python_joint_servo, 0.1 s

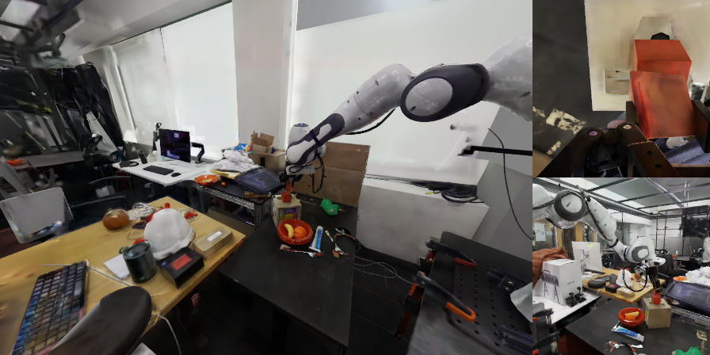R joints 6 57 -12 -75 4 146 25, 800 -61 235, 23 -12 -97, 49 87 1, 44. Camera 250 592 616, 70 -62 -37, -66 -75 1
arm.servo_j([0.101, 0.990, -0.212, -1.307, 0.076, 2.545, 0.445])
arm.gripper.move(0.044)

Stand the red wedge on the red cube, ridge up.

arm.servo_j([0.123, 1.037, -0.236, -1.253, 0.068, 2.538, 0.498])
arm.gripper.move(0.004)
